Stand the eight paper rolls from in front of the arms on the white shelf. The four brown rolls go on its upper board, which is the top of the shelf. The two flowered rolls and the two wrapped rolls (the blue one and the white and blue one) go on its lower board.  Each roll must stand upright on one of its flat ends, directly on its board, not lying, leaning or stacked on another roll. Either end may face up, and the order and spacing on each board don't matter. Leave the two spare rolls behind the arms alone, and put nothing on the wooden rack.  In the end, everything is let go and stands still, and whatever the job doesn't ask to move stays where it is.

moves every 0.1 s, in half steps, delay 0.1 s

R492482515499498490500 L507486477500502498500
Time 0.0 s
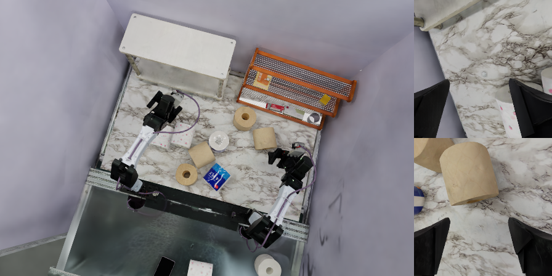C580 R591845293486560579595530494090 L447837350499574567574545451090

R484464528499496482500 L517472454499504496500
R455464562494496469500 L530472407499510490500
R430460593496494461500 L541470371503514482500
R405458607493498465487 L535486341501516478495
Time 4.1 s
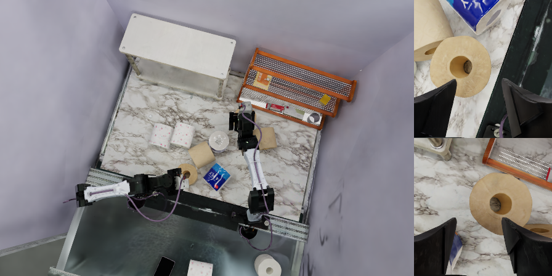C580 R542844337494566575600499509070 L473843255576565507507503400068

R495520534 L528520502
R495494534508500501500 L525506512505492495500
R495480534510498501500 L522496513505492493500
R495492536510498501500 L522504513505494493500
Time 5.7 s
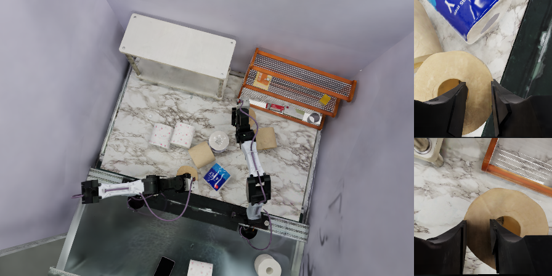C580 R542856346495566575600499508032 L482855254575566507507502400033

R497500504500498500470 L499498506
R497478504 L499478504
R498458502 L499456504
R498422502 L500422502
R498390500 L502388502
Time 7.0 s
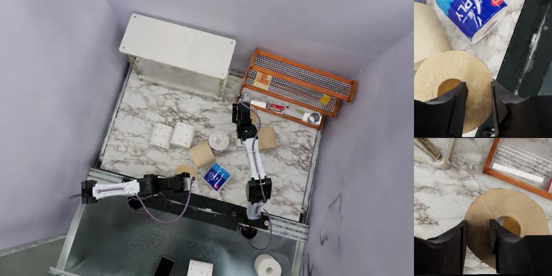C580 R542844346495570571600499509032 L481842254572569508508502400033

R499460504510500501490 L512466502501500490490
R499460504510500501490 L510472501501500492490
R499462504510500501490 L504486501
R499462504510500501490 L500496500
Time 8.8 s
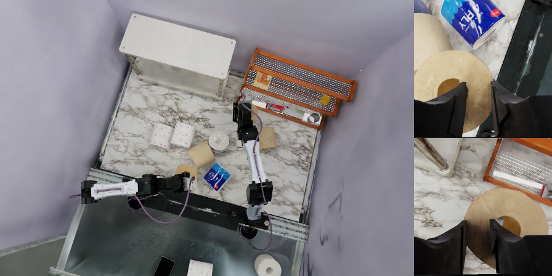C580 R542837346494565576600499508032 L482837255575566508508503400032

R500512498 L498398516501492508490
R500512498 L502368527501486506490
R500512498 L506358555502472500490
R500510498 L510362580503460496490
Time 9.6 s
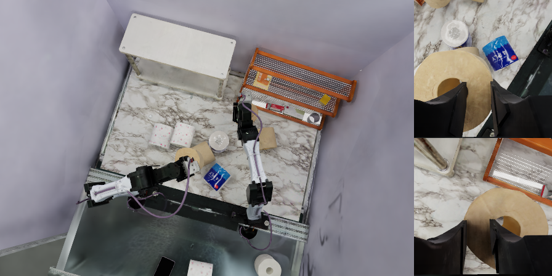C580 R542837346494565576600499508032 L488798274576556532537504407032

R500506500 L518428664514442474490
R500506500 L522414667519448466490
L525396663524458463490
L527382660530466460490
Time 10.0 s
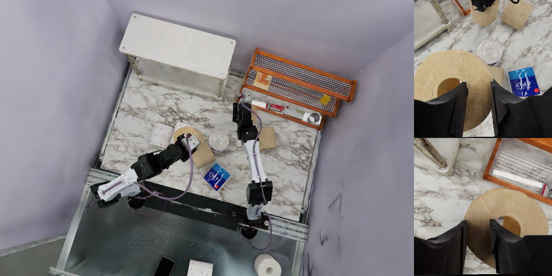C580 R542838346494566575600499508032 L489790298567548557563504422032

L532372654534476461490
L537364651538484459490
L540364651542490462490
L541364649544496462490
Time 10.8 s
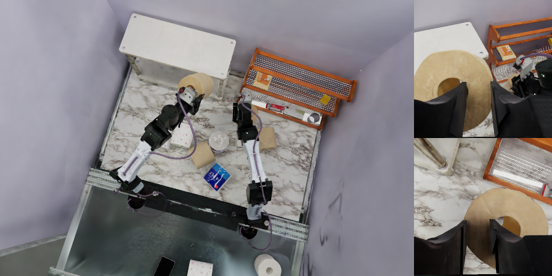C580 R542839346494566575600499508032 L496762345560507580580500440032

R448428507502476500490 L532440628541504480490
R406416508508460501490 L532464612535504485490
R373428485508454499490 L533486580525506492490
R346446461503450494490 L532494555519506495490
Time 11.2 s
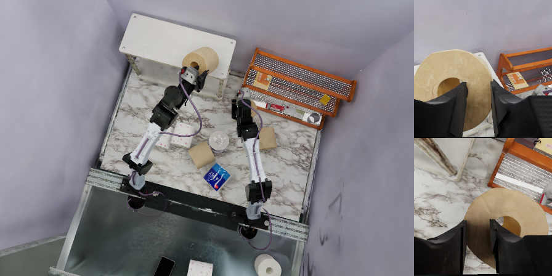C580 R537830349488564576599499516032 L500759367557492581582501442031

R336460446501454494490 L520504527515506496490
R341460440501458494490 L511504508515506496490
R363488472503472496490 L502502498515506496490
R378520502502484500490 L499504494512506498490
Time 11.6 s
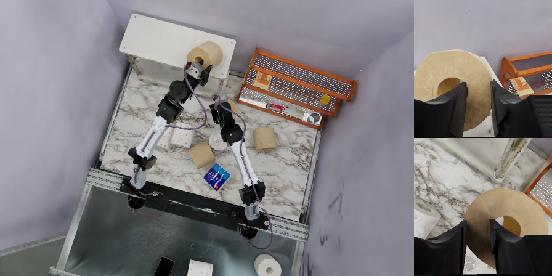C580 R510825342471563572592497539032 L503763373558489581582501442031

R420564535500498502490 L499498494508506499522
R454594554497510504490 L501498496506506501522
R486588557501516504490 L501498496506506503521
R500568553505518505490 L501500496504504503500
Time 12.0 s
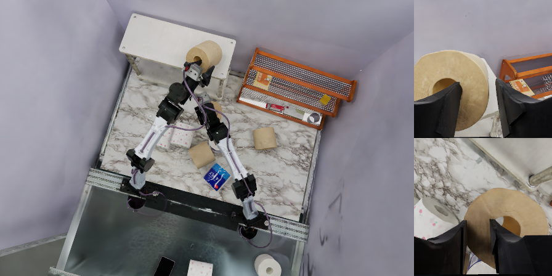C580 R496839344467567567589499546032 L503764373558485580581502442051

R509548534506514503490 L501500496504504503500
R513540522504512501490 L501502496504504503500
R514536516504508501490 L499502496
R512536514504508501490 L499500496
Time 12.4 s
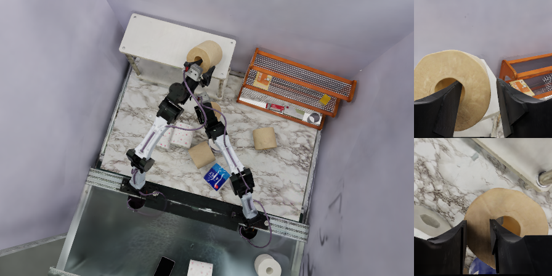C580 R495850347469568567591500542032 L503764373558485580581502441052

R510530516506506501490 L496496497
R508522515506506501490 L496496497
R506506517506506501520 L496496497
R508498515506506501520 L498496498
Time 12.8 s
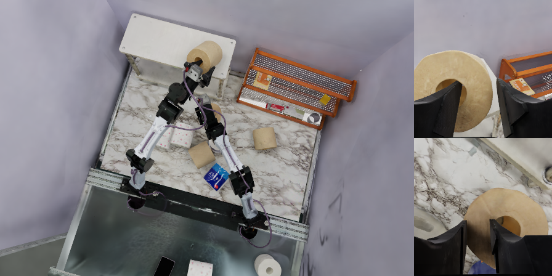C580 R496856347469568567591500542032 L503764372560485579580504440052

R508500511502506500519
R509502507500506500500
R509504505500506500500
R511502506500506500500
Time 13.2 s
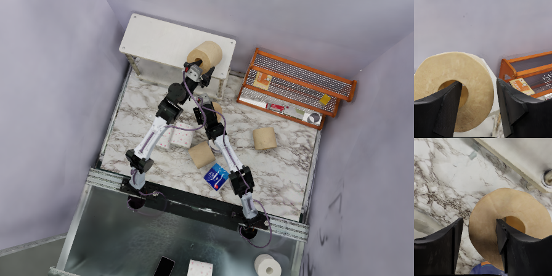C580 R495855348469566568591499542050 L503764372560485579580504440052

R509502505
R509502505
R508504503
R504504501
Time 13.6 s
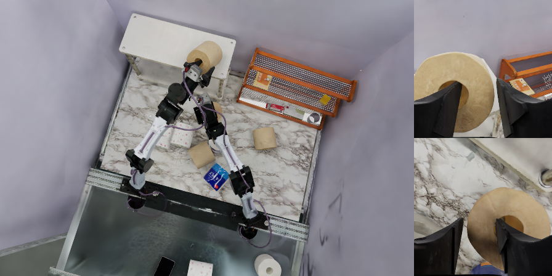C580 R496855349470566569592500540050 L503764372560485579580504440052

hold
hold
R496500497
R494500497
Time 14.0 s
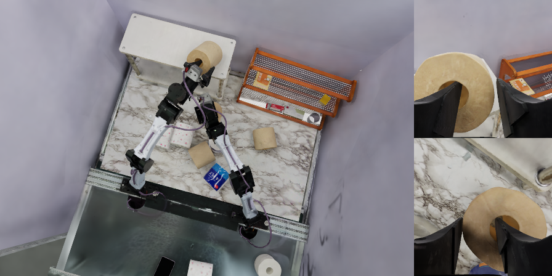C580 R497856349472566570592499539050 L503764372560485579580504440052

R496500497
R496500497
R496498497
R496498497
R496498497
R499486492 L505486507
R502476488 L510472516
R505456481 L519470525507500495500
R508438471 L527504538507500495500
R508410473 L539558554500500498506
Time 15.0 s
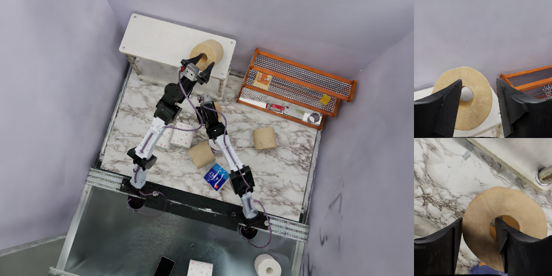C580 R498856349472567569592499539050 L502750371558473577580504440052

R509382477 L547570566502500498506
R529368466498504502500 L539548552505500495508
R550368449494508501500 L523520534509500493500
R588392412484514500500 L512504516507500495500
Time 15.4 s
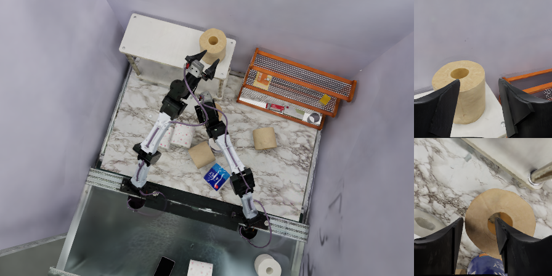C580 R498847347472568568592499538050 L507756377558471576580504440060

R617406390478520501500 L507496509507500495500
R637420377478526501500 L509508509
R643436365478530501500 L512524516
R634452358478530501500 L514536518
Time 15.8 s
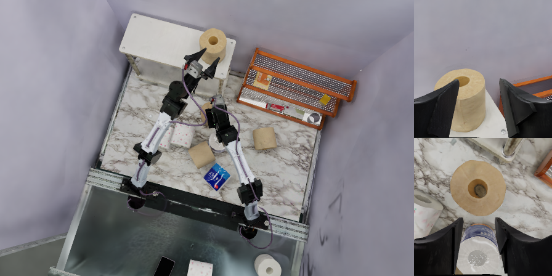C580 R514835336479573565596502529050 L506751376557465574580504441061

R625464353478530501500 L514540518493500503500
R619464352480532501506 L514540518493500503500
R619462350482536499506 L514540518493500505500
R617456349486540498508 L512538518493500505500
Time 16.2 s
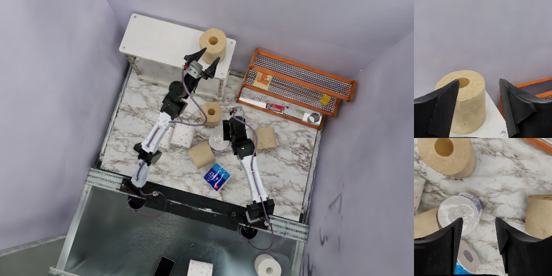C580 R533829317488578561599505514053 L506752377557464574580504441061

R619456348488542496505 L508528513493500503500
R621456350491548495507 L501512504
R623458352493552493500 L497496495
R622460354495558491506 L495490493
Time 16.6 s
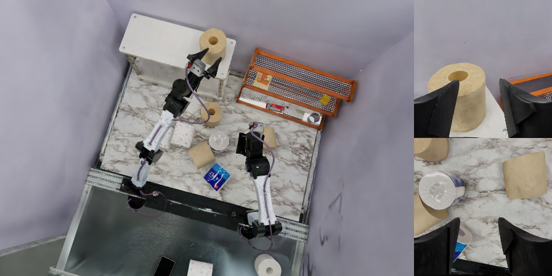C580 R550820299500579562600505493061 L508757379557468575580504440061

R624466356495562491500 L495490493
R626472357497568490505 L495490493
R627478361497572490500 L495490493
R625488363497570490500 L495488493
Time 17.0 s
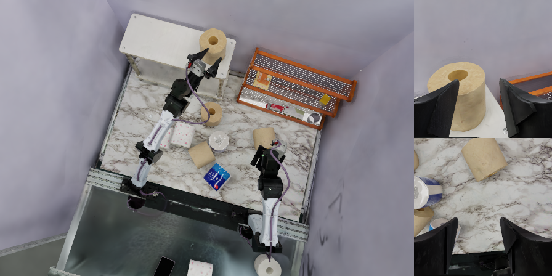C580 R569811282521576562593504463067 L508758379558469575580504440061

R623492366497568490500 L495486493
R616498369495558491500 L495486493
R608500372493550493500 L495484493
R594502382493534495500 L495484493
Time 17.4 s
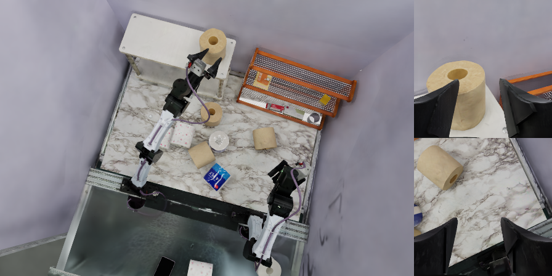C580 R590807264546572552573503432067 L509758380558469576580503440061

R576504394493518495500 L495484493
R558504405494510497500 L495482493
R547502416497508495500 L497486493
R524502449 L497490495
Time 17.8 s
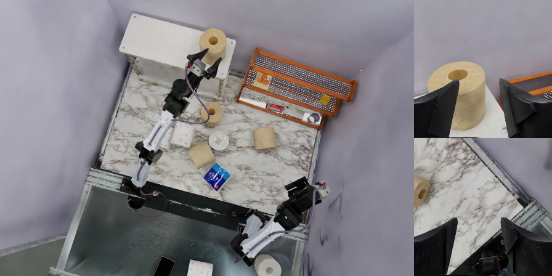C580 R606806246559571539555500417067 L508757379558469576580503440061

R505504481498492498500 L498492498
R492504503498486498500 L498496500
R489504506500488500500 L502500500
R491504505500490500500
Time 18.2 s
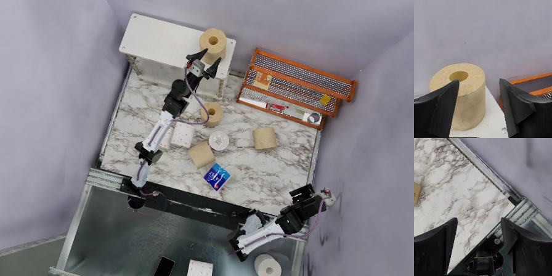C580 R609805241560571537553500415067 L508756378557468575580503440061

R492504503500492500500
R492504501
R494504499
hold
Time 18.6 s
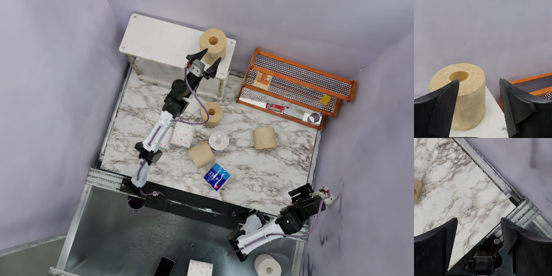C580 R608806241559571539556500417067 L508756378557468575580503440061

hold
hold
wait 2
L487510476495502503500
L477520448489504508500
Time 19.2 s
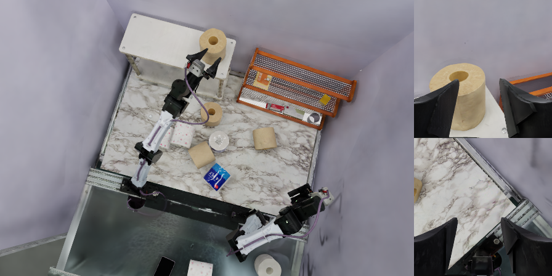C580 R607806241559571539556500417067 L508756379557468576580503440061

L475576420469508522500
L479598396457512528500
L487630393450516537500
L503674399443518546500
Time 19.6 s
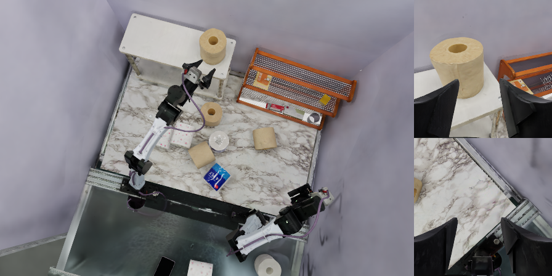C580 R607806241559571539556500417067 L502765368560485578579503439061

L500710419439518556500
L490730432440518564500
L478728444444516563507
L467714451449514559507
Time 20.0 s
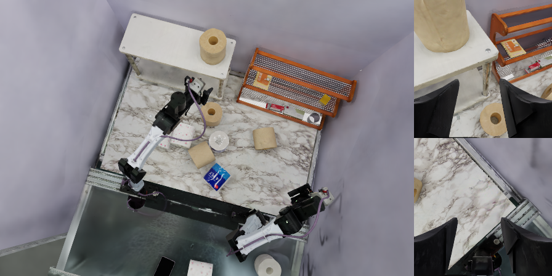C580 R607806241559571539556499417067 L501786358564517575575503434062

L465702448452512550505
L463692448453508544500
L471682449456508536500
L475668452461506531500
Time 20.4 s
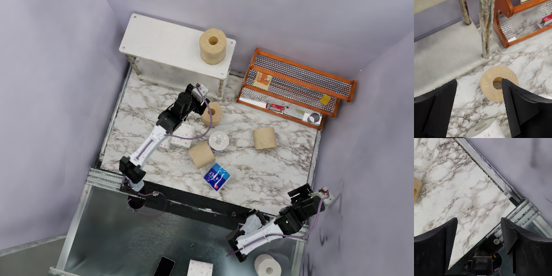C580 R607806241559571539556499417067 L497813353559547566573505432068

L485648463470506524500
L492642473473506520500
L505620491480506515500
L519604507486506512500
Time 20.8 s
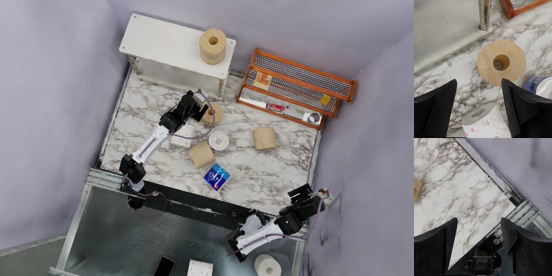C580 R607806241559571539556499417067 L494829349553560559572504431068

L527592512491506509500
L525580512493506507500
L519556505495506503500
L514540502495504503500
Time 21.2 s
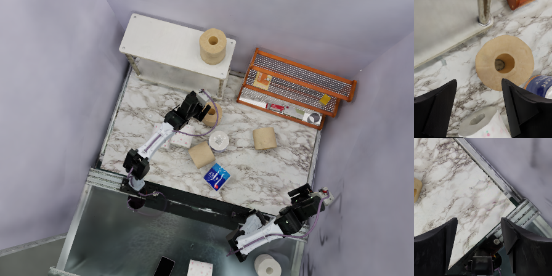C580 R607806241559571539556499417067 L496838351552564557572503431068

L510534499495504503500
L508536497495504503500
L508536497495504503500
L508536497495504505500
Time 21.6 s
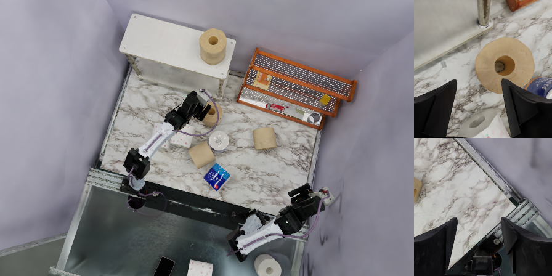C580 R607806241559571539556500417067 L497838351552563557572503431068

L507536495493504505500
L505528493495504505500
L501514494
L499500494
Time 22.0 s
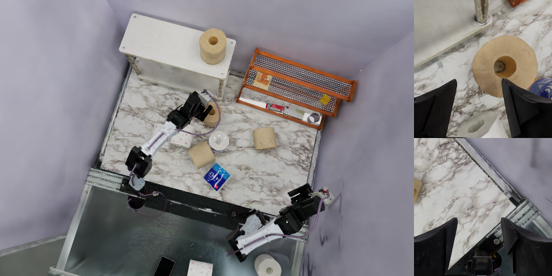C580 R607806241559571539556500417067 L498843351551566555571503430068

L497500495
L497500495
L499498496
L499498496
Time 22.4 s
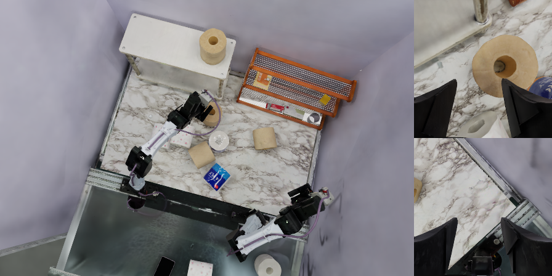C580 R607806241559571539556500417067 L498843351551566555571504430068

L499498496
L499498496
L498496498
L500494498
L500492500
L498492500
L509502505
L521514511
L526518516
L527524520
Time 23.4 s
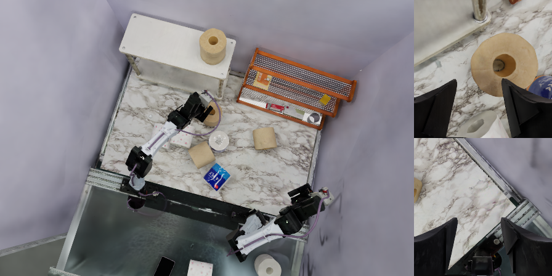C580 R607806241559571539556500417067 L498844351552566554570504429068

L525524526
L522516528
L524514532505498497500
L527518534505498495500
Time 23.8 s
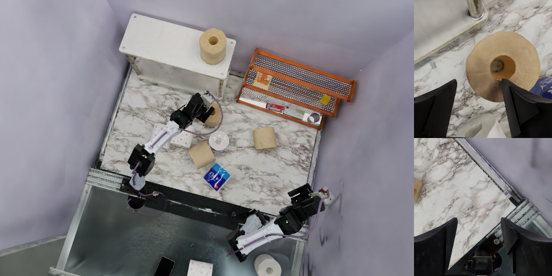C580 R607806241559571539556500417067 L500848351551568553570503428068

L531530539505498495500
L533542539505498497500
L529536535505498497500
L524528528
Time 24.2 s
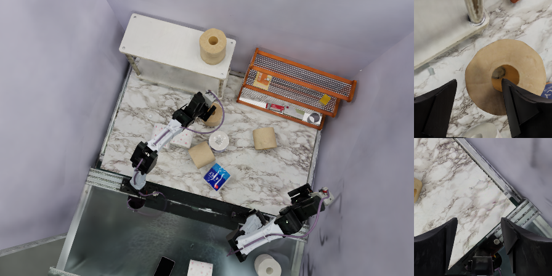C580 R607806241559571539556500417067 L502852354552567553570503428068

L517516521503498496460
L514512516502498498460
L512512516500498498460
L508514515500496500465
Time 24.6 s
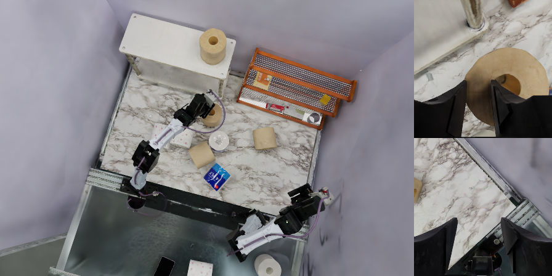C580 R607806241559571539556500417067 L504853355553566554569503428033

L508514515500496500468
L508514515500496500468
L506514513500496500468
L503492508
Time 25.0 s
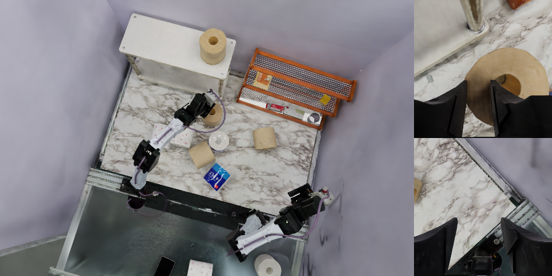C580 R607806241559571539556500417067 L505853356553565554569503428032

L499472504
L498436502
L496402499
L498392500
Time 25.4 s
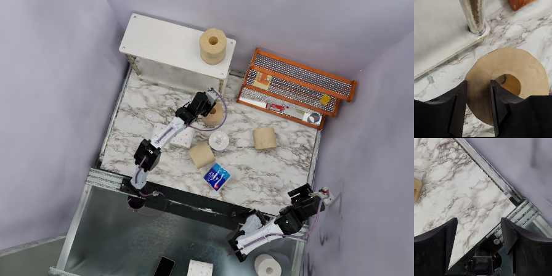C580 R607806241559571539556500417067 L505852357552567553570503429032

L498398500
L493438493
L490470488
L489482490
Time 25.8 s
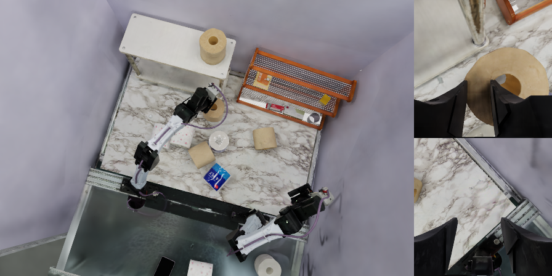C580 R607806241559571539556500417067 L506840358552566554570503429032

L493478493
L496474497
L498472500
L498472500
